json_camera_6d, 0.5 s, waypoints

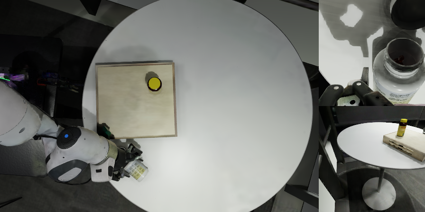R -95 235 951, 44 43 79, 65 -76 5, 74. Camera 996, 0 -7 -100
{"arm": {"position": [-0.095, 0.235, 0.951], "rotation": [-0.626, -0.489, 0.607, 0.646, -0.762, 0.053], "gripper": 0.074}}

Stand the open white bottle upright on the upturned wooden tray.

{"arm": {"position": [-0.092, 0.238, 0.952], "rotation": [-0.619, -0.495, 0.610, 0.655, -0.754, 0.052], "gripper": 0.017}}
